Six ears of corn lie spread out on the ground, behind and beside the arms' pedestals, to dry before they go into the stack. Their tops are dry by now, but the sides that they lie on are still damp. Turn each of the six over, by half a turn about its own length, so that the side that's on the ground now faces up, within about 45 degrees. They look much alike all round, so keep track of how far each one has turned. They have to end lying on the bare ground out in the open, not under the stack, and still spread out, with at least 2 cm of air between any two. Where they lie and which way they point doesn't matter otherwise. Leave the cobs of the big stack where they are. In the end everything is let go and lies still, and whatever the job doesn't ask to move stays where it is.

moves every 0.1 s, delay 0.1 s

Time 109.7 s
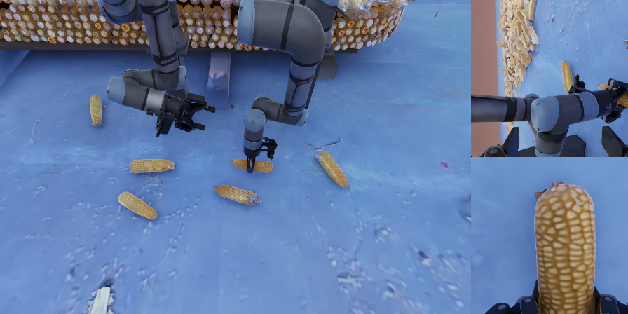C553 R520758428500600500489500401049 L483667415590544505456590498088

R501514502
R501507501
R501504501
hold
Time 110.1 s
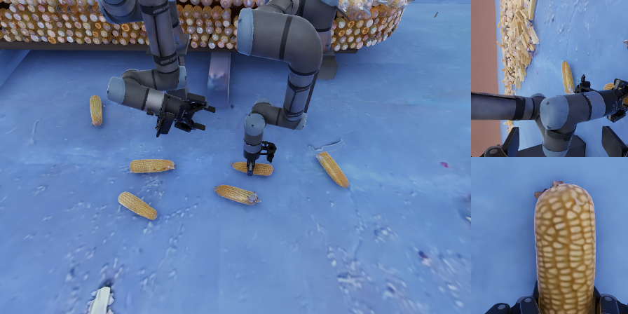C553 R520763429500600500489500401049 L483667415590544505456590498088

hold
hold
R500498500
R500498500
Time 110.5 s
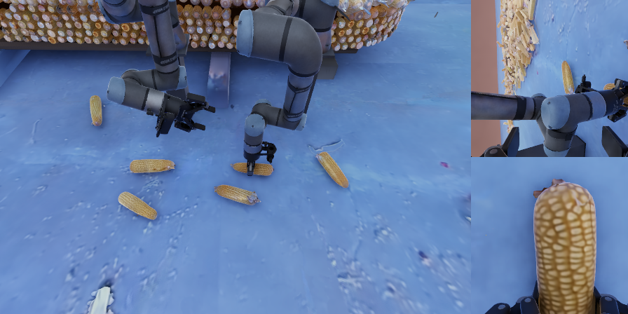C553 R520764429500600500489500401049 L483667415590544505456590498088

R500498500
R500498499
R499498498
R499498499
R500499499
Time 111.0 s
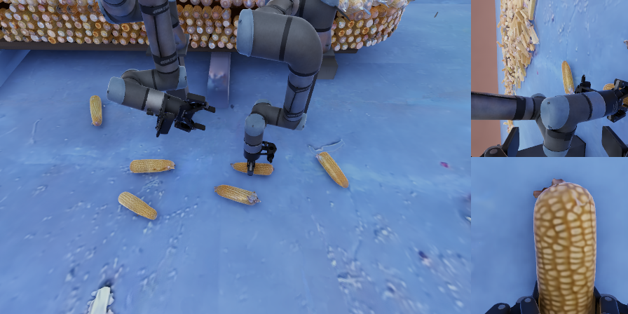C553 R520763429500600501489501401049 L483667415590544505456590498088

hold
hold
hold
R500501500500500500539
R500501500500500500539
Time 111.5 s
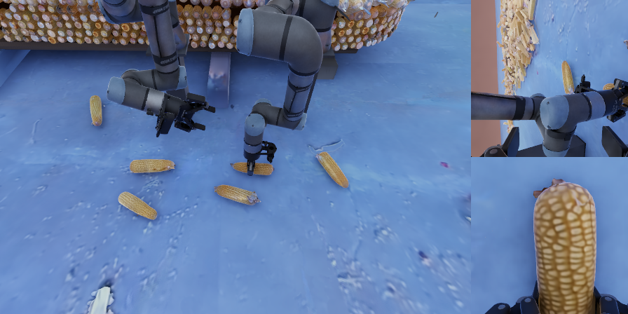C553 R520763429500600500489500401049 L483667415590544505456590498088

R500501500500500500539
R500501500500500500539
R500481500500500500532
R500461501500500500515
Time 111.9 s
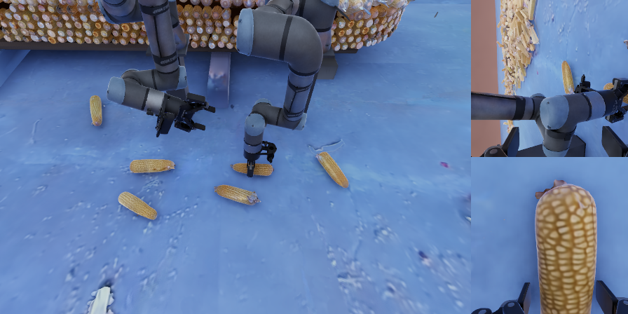C553 R520763429500600500489500401080 L483667415590544505456590498088

R500441501
R500428501
R500441501
R500458501
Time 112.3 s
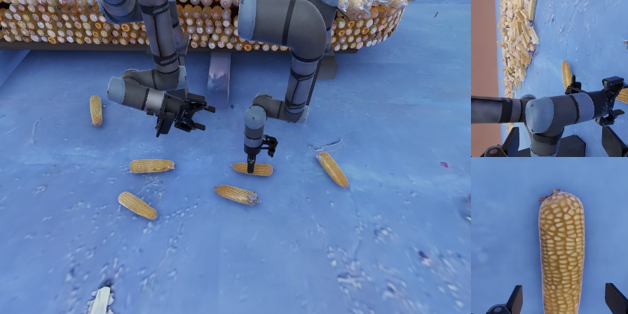C553 R520751429500600500489500401088 L483667415590544505456590498088

R500476501
R500487501
R500494501
R500497501
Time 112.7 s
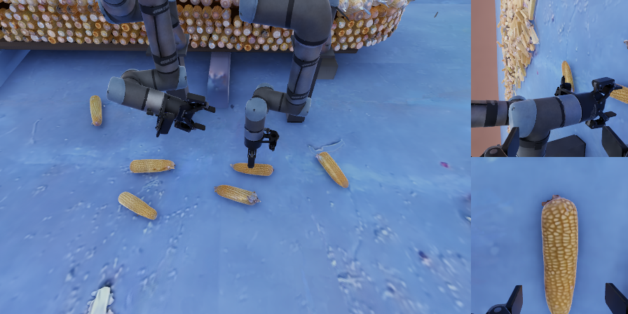C553 R520743429500600500489500401088 L483667415590544505456590498088

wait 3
R499502500
R499502500
R499502500
hold
hold
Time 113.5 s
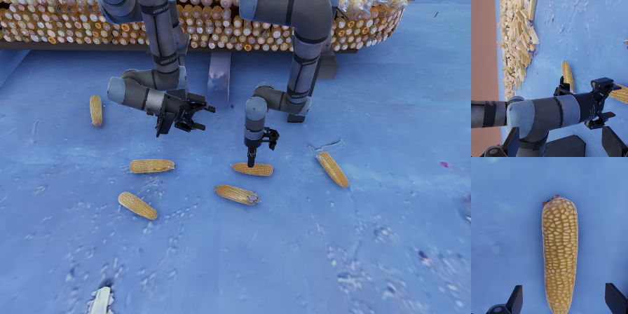C553 R520743429500600500489500401088 L483667415590544505456590498088

hold
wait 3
R495502491500501500500
R482506470500504500500
R462510442500507500500
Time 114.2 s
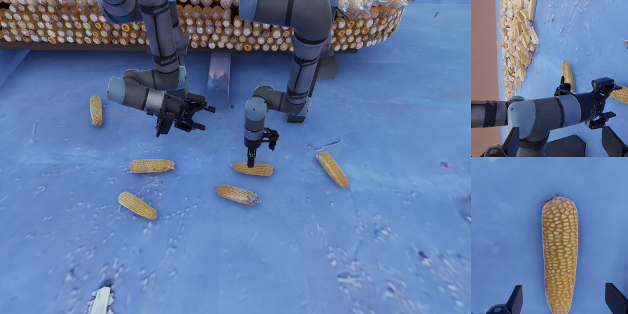C553 R519743428500600500489500401088 L483667415590544505456590498088

R441509417500511500500
R426503401500513500500
R438499420500510500500
R438492425500510500500
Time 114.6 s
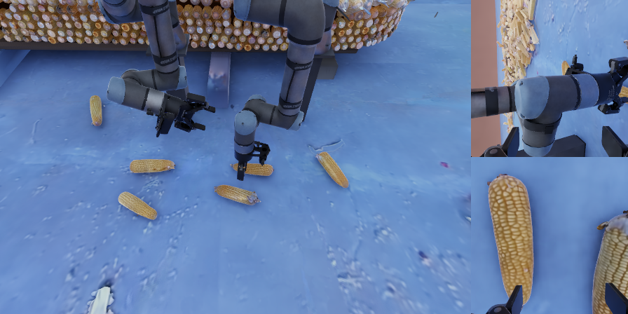C553 R508745411500600500482500402088 L483667415590544505456590498088

R450490443500508500500
R464492460500506500500
R477494475500504500500
R488497487
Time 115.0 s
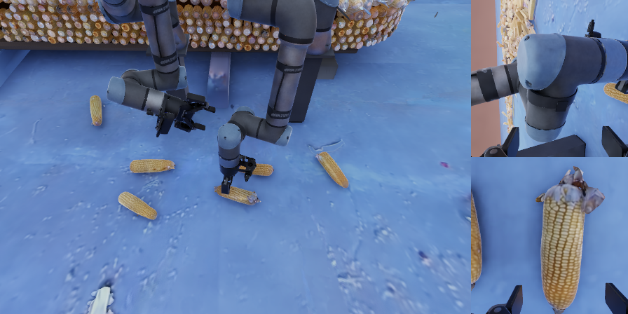C553 R495744396500600500475500403088 L483667415590544505456590498088

R494498494
R497499498
hold
hold
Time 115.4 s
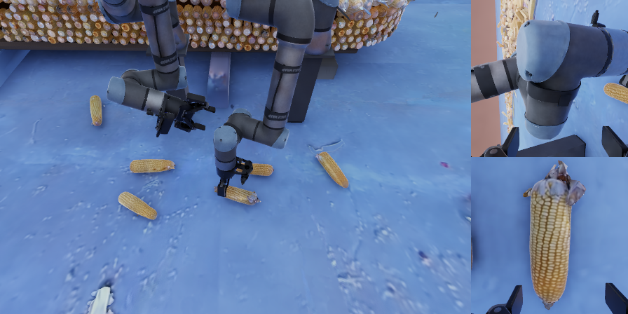C553 R493743393500600500473500404088 L483667415590544505456590498088

hold
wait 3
R505522502
R512562507500503500500
R516582511500504500500
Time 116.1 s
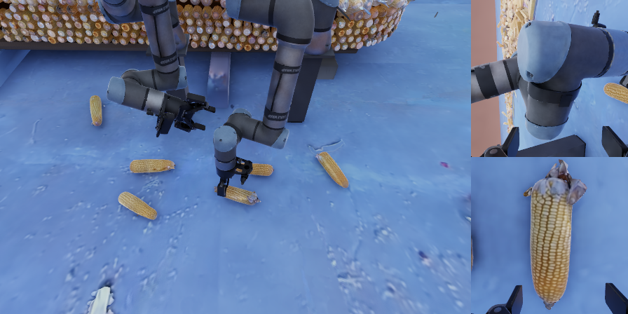C553 R493744394500600500473500404088 L483667415590544505456590498088

R515572509500504500500
R511552507
R507530504
R503515501
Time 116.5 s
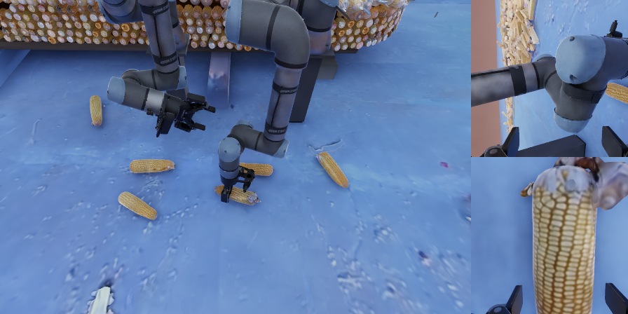C553 R496761396500600500470500405088 L483667415590544505456590498088

R501507500
R501503499
hold
hold
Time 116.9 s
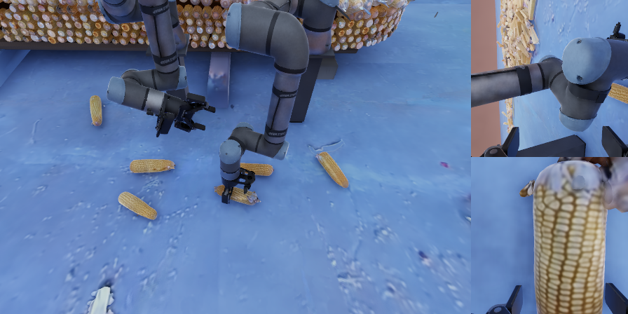C553 R497764397500600500470500405088 L483667415590544505456590498088

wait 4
R499497499500500500492
R498495498500500500492
R498495498500500500460
R498495498500500500460
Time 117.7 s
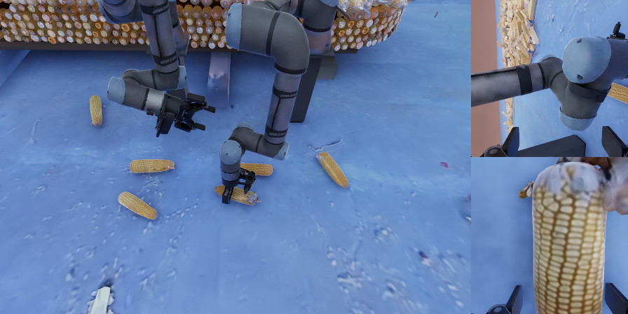C553 R497764396500600500470500405084 L483667415590544505456590498088

R499497498500500500460
R499498499500500500460
R499498499500500500460
R499498499500500500460
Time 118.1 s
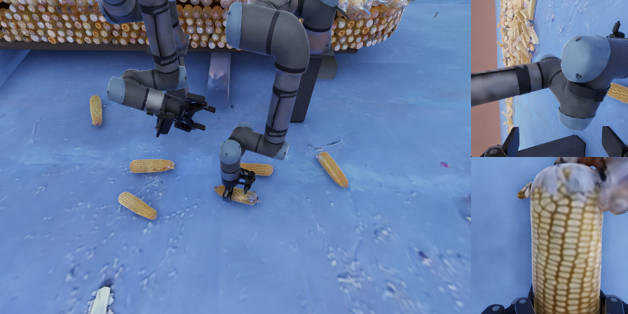C553 R497763396500600501470500405057 L483667415590544505456590498088

R499498499500500500460
R499499499500500500460
R499489499
R499480499
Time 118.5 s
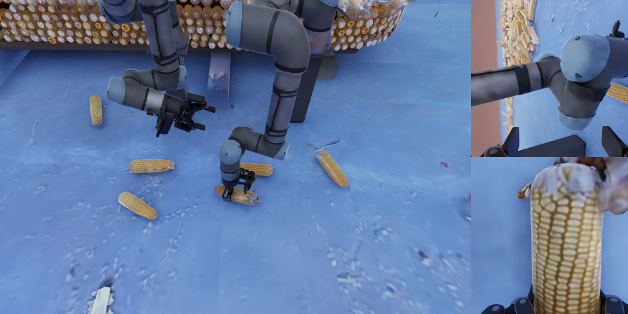C553 R497763396500600501470501405057 L483667415590544505456590498088

R499481500
R500485501
R500491502
R501496502
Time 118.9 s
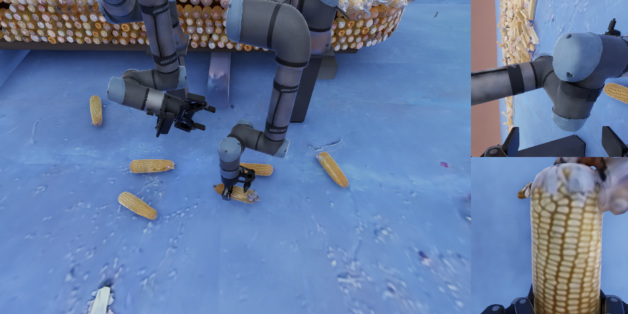C553 R497759395500600500470500405057 L483667415590544505456590498088

R501499502
hold
R500502501
R500502500
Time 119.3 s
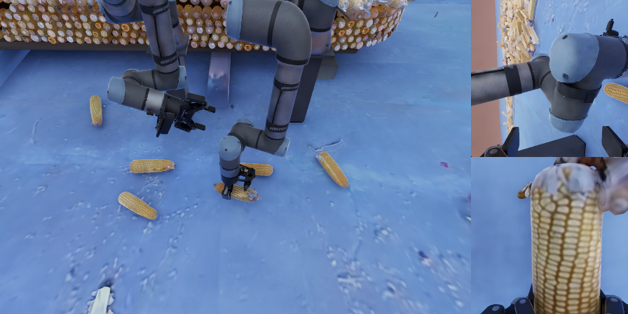C553 R497757396500600501470501405057 L483667415590544505456590498088

R500502500
hold
hold
hold
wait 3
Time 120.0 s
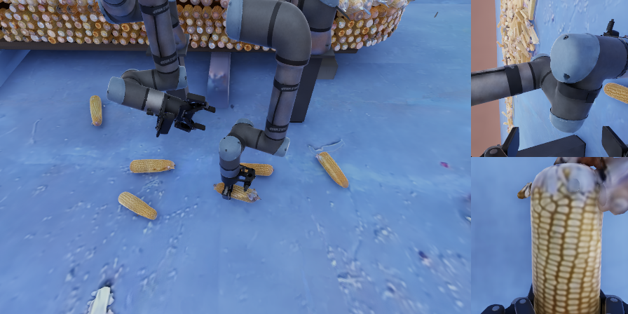C553 R497758396500600501470500405057 L483667415590544505456590498088

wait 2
R500499500500498501490
R500496500501492503490
R501492500503484506490
R502487500505474510490
R502480498508465513490
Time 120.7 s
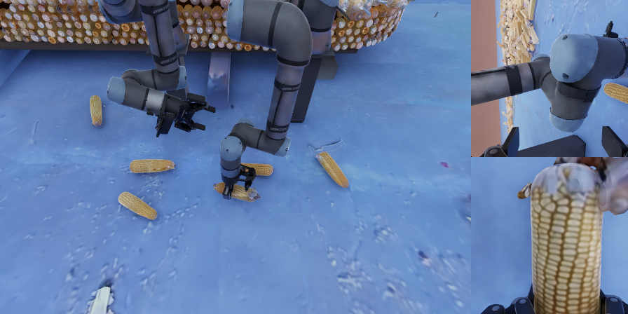C553 R497758396498600502475501403057 L483667415590544505456590498088

R501475497510457516490
R501470496513453518490
R501467496514451518490
R501465495515452518490
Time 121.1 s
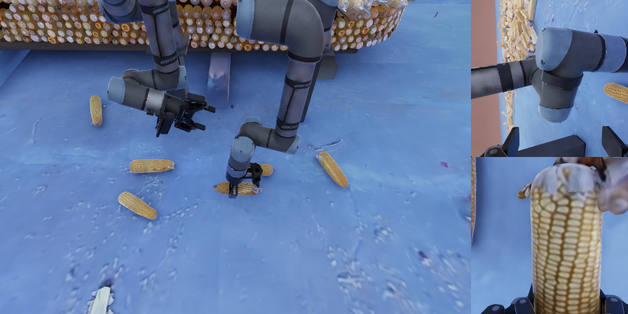C553 R497753396484598506508508401057 L483667415590544505456590498088

R501465494515456517490
R501468494514462514490
R501475495511471511490
R501482496507481507490
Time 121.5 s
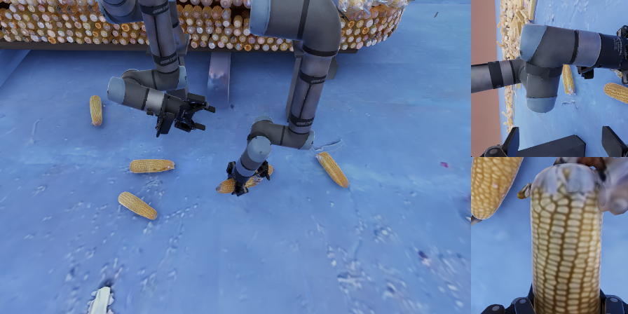C553 R497745395467594509541523412057 L483667415590544505456590498088

R501489497504489504490
R501493498502494502490
R501496498
R501497498
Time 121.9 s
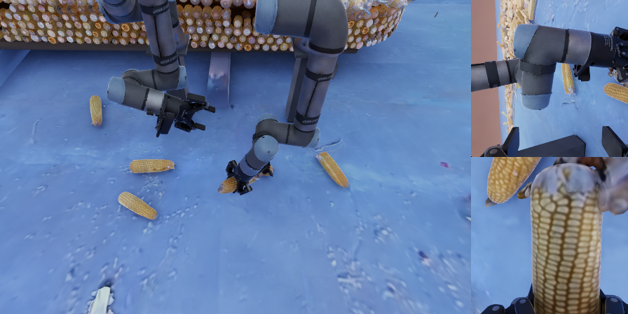C553 R497742395462592509550529419057 L483667415590544505456590498088

R500498498
R500498499
hold
hold
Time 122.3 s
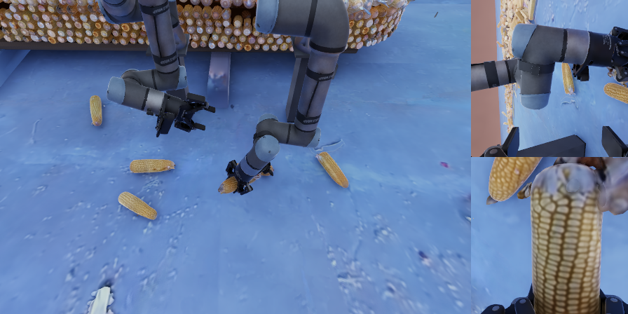C553 R498742395462592509551529419057 L483667415590544505456590498088

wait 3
R499501501500500501490
R495500502501499503490
R489498505503497507490
R481495509505494512490
R475492512508491516490
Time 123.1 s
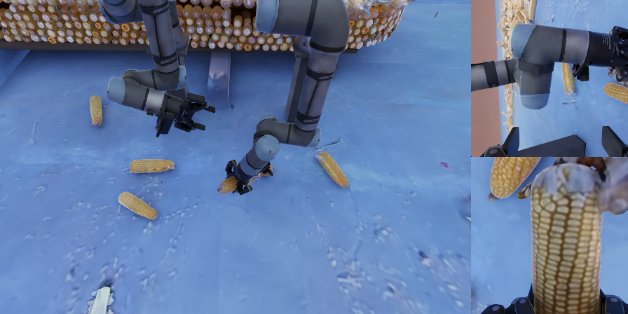C553 R496741395459591509551531420057 L483667415590544505456590498088

R468487515511488521490
R463481517513486525490
R460473518516484529490
R459465518518483533490
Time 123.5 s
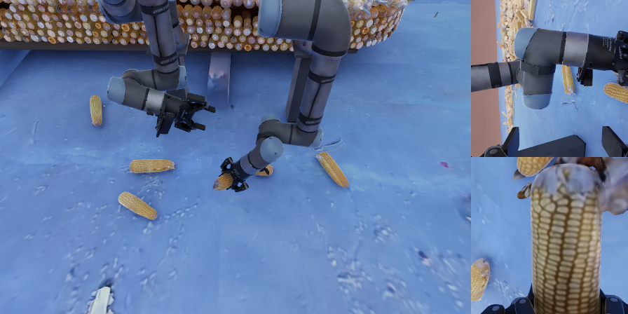C553 R489738397444582511552545427057 L483667415590544505456590498088

R460456517520482536490
R463447516522482538490
R467438514523482540490
R474430512524483542490
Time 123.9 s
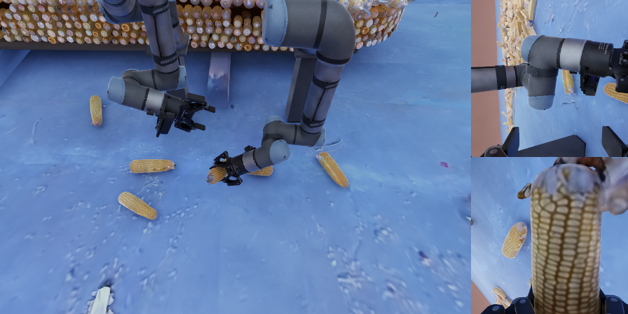C553 R479728401421561512544569443057 L483667415590544505456590498088

R482424510525484543490
R491420507525486543490
R501417505525488543490
R510417504524490542490
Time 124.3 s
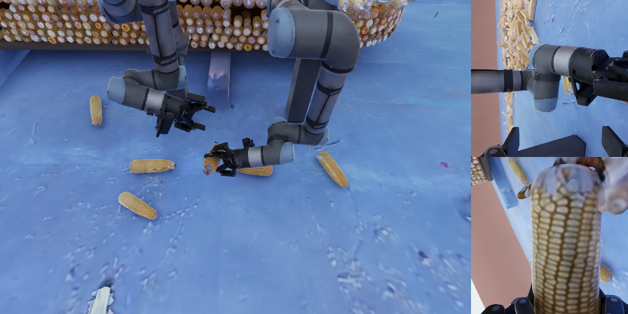C553 R473710404404527509522590463057 L483667415590544505456590498088

R519418502523492541490
R526422501522493539490
R531427501520495537490
R534434501518496534490
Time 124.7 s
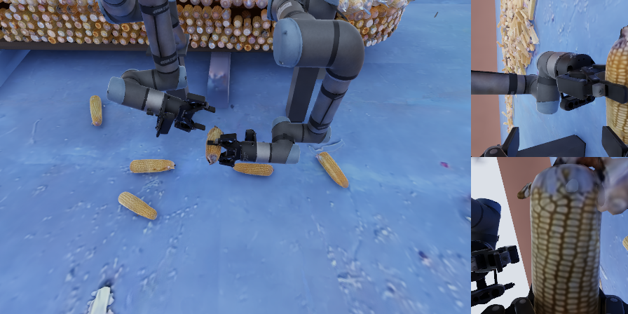C553 R476690404400492503491598482057 L483667415590544505456590498088

R535443501515498530490
R533452501513498526490
R529463501510499521490
R522474501507500515490
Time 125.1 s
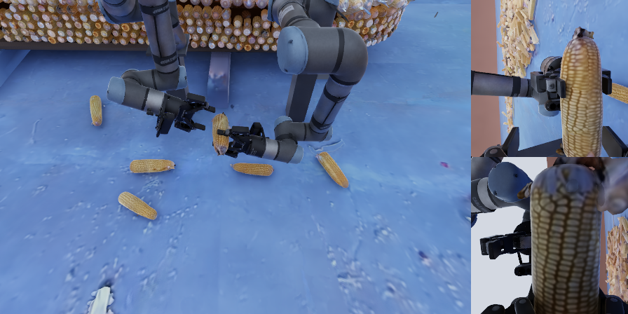C553 R484675404406466498466594493057 L483667415590544505456590498088

R515484501505500510490
R509492500503500506490
R505496500502500503490
R502499500
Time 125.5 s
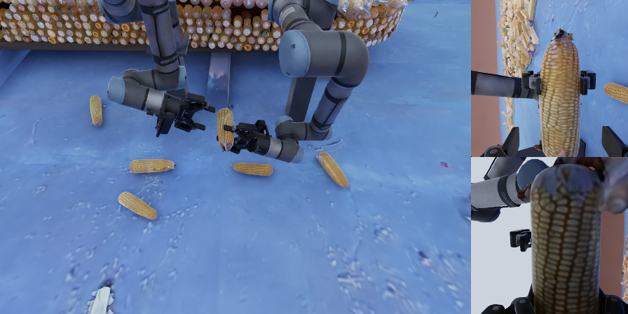C553 R488670404410457496457590497057 L483667415590544505456590498088

hold
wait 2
L504503500
L515508499
L530516499
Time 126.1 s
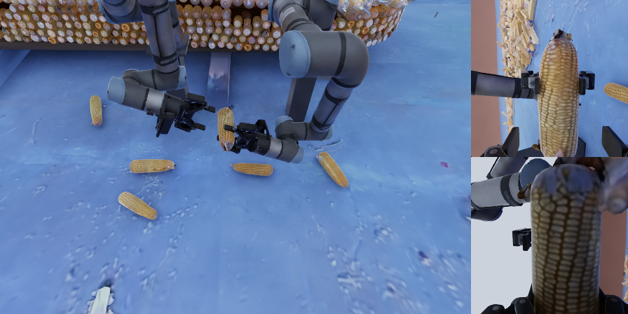C553 R488670404410456496456590498057 L483668415590544505456590498088

L542522501
L548524503
L543521504
L531515504
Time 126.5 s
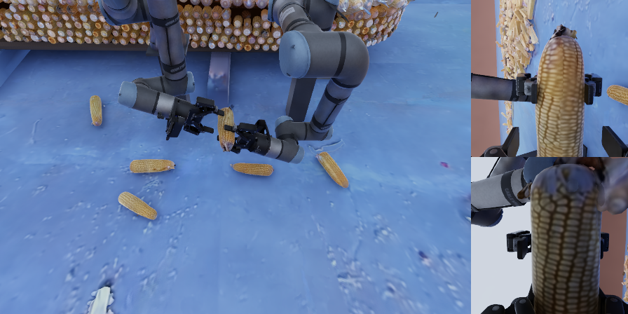C553 R488670405410456495456590498057 L492672415590544505456590498088

L519509503
L510505502
L505503501
L502502501
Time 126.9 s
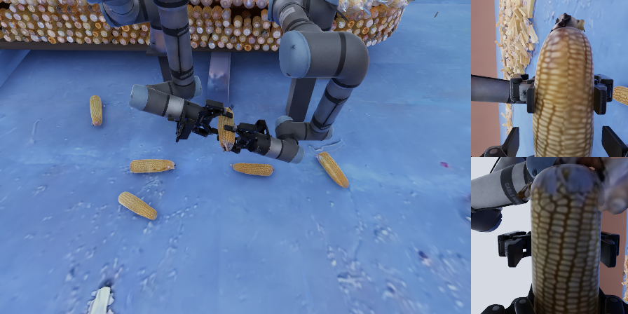C553 R488670405410456495456590498057 L498674415590544505456590498088

L501502500
hold
hold
hold
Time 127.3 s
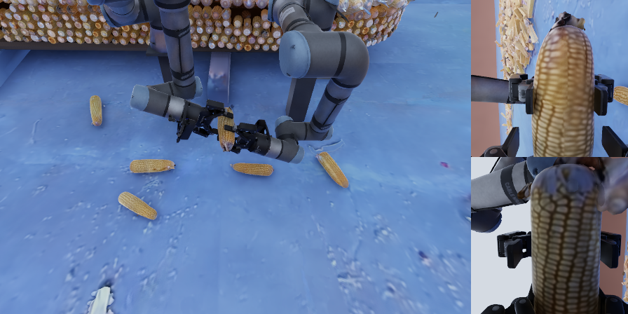C553 R488670405410456495456590498057 L498675416590544505456590498088

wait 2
L501500500
L504501501
L506502501
L505502501
L504501500
L502501500
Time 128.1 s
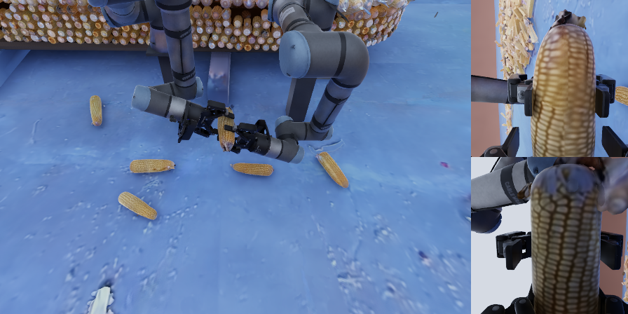C553 R488670405410456495456590498057 L499675416590544505456590498088

hold
hold
hold
L500500500500500500460
L500499500500500500460
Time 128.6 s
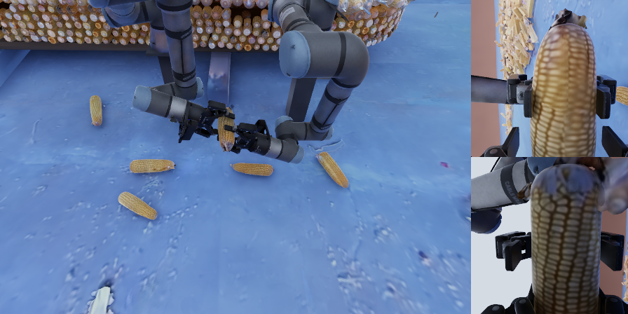C553 R488670405410456495456590498057 L499676416590544505456590498088

L500499500500500500460
hold
L500500500500500500460
L500499500500500500460
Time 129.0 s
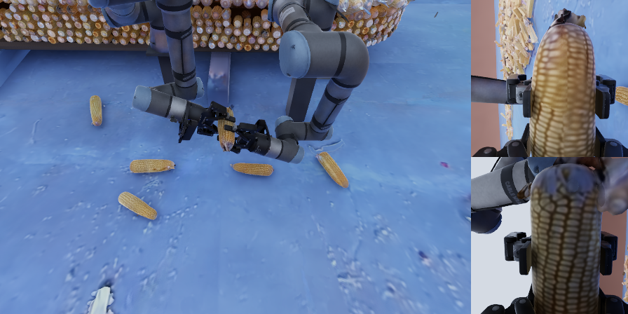C553 R488670404410456495456590498057 L499676416590544505456590498061

L500499500500500500460
L500499500500500500460
R500501500500500500531 L500499500500500500460
R500501500500500500531
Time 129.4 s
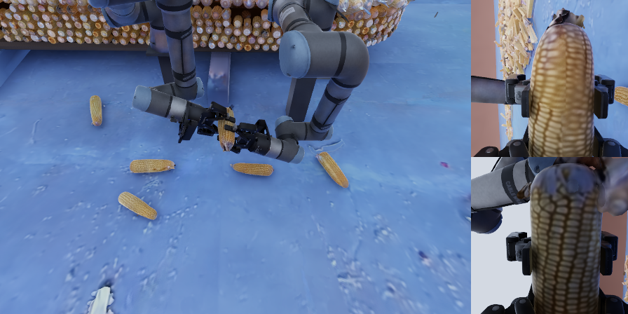C553 R488670404410456495456590498057 L499676416590544505456590498059

R500501500500500500531
R500501501500500500531
R500501501500500500525
R500501501500500500508
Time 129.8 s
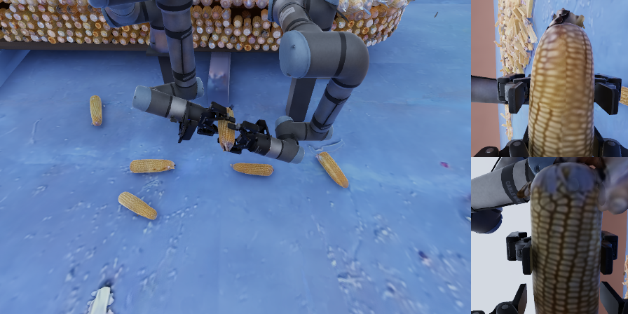C553 R488670404410456496456590498084 L499676416590544505456590498059

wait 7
L496498499
L484492498
L468485497
L454478497
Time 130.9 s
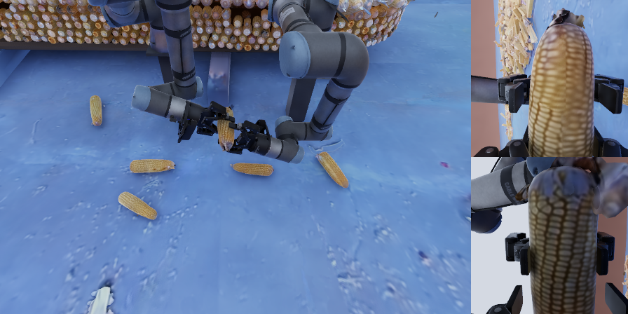C553 R488670405410456496456590498087 L498675415590544505456590498059

L448475498
L454477500
L467483501
L479489501
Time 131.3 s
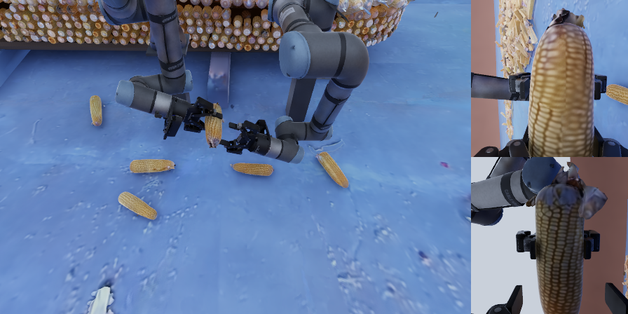C553 R488670405410456496456590498087 L487670415589544505456590498059

L489494501
L494497501
L497499500
hold
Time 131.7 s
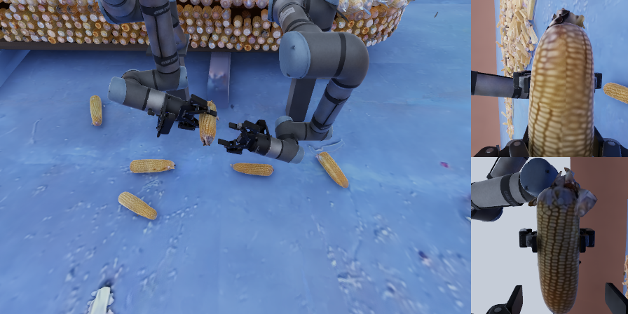C553 R488670405410456495456590498087 L483668415590544505456590498059

hold
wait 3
L495505498501502502490
L480520491503507505490
L455543483506515511490
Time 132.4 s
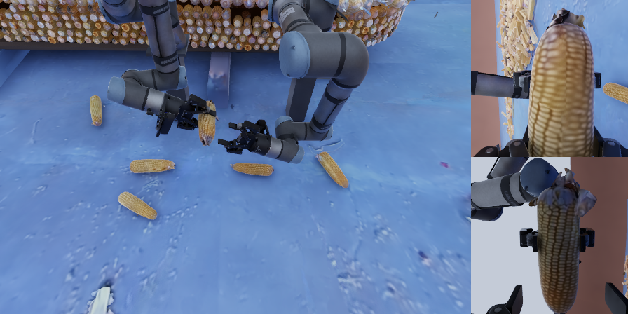C553 R488670405410456495456590498087 L483668415589544504456590498059

L424571477511524518490
L389598476516533525490
L405583482514528521490
L379598491517535525490
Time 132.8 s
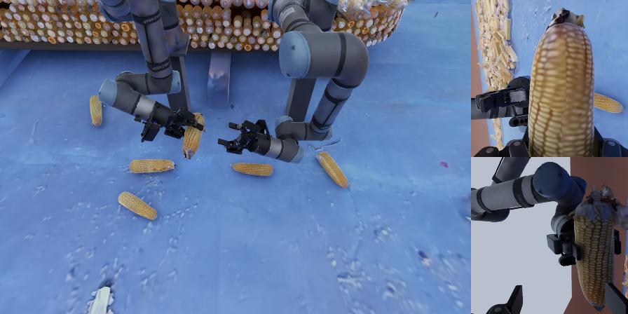C553 R488670405410456495456590498087 L467682409583556493445583513059

L408573498513526519490
L380591510517534523490
L407569512514526517490
L377588529519535522490
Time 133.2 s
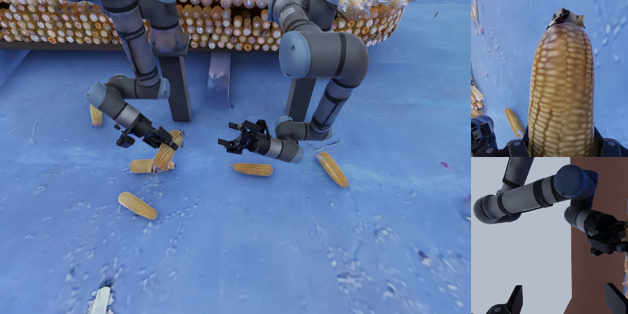C553 R488670405410456496456590498087 L442702407568571482438569538059

L405567526515527517490
L377583548520535522490
L405563541515527517490
L382576565520535521490
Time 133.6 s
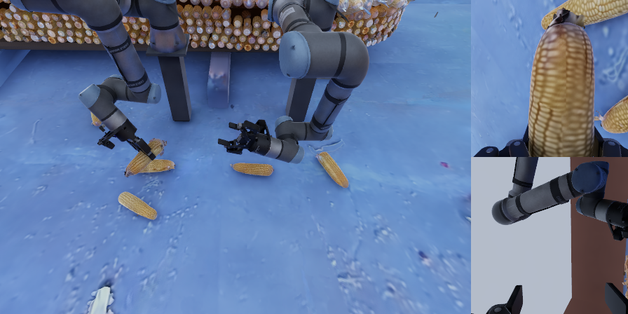C553 R488670405410456496456590498087 L415721414549584477441552562059

L411558554515527516490
L394567579519534519490
L421550564515526515490
L411556586518531517490
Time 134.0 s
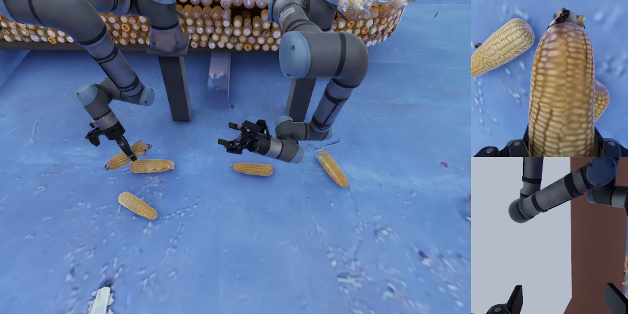C553 R488670405410456496456590498087 L390736427530593480453533582059

L435541568514523513490
L429544585517527515490
L432543593518527515490
L437540595518527515490
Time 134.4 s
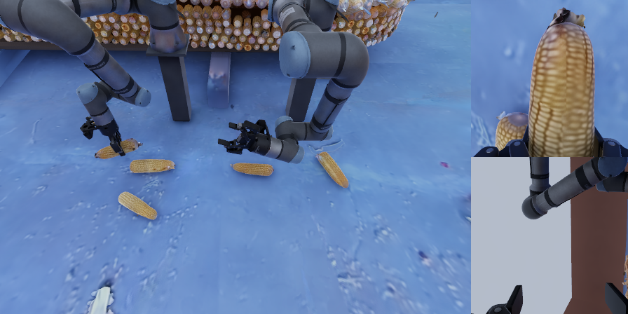C553 R488670405410456496456590498087 L372748445514598487469516594059

L450532581515522512490
L467521558510515508490
L482512536506509505490
L491507520503505503490
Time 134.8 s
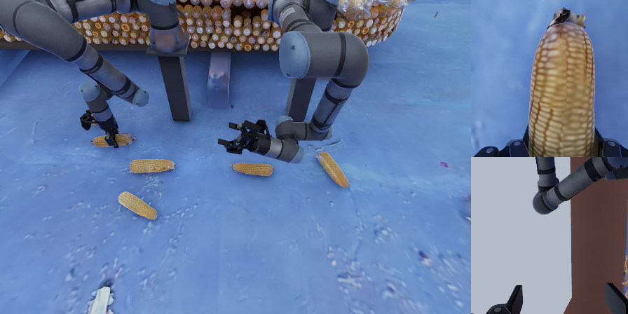C553 R488670405410456496456590498087 L358755464502600498487502599059

L496504510502502501490
L499502505
L500502503
L500502502
